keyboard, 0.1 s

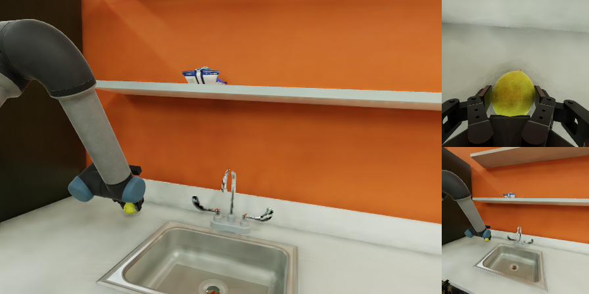R -337 412 942, 10 86 49, 98 0 -21, 55. Camera 552, 1 16 99, 100 -6 0

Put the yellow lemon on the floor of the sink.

> a1 r1 x20
